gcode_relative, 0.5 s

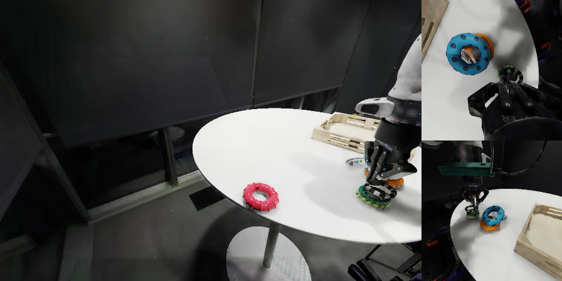R 370 20 51, -1 0 -100, -77 64 1, 11. Camera 282 555 372, 77 -42 -47, -50 -87 -4

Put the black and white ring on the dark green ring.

G91 G1 X-0.1 Y0.1 Z0.0 A0.0 B0.0 C0.0 S0.4
